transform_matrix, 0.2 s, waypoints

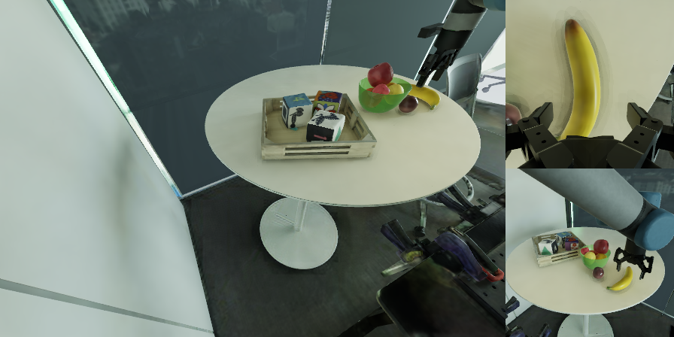R 583 -326 59, -1 0 -100, 4 -100 0, 83. Camera 218 511 379, 66 -24 -72, -42 -90 -9
matrix: 0.999 0.038 -0.008 0.583 0.038 -0.999 0.005 -0.326 -0.008 -0.005 -1.000 0.059; gripper: 0.083

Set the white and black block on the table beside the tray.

matrix: 0.996 0.089 0.000 0.583 0.089 -0.996 0.001 -0.271 0.000 -0.001 -1.000 0.118; gripper: 0.085
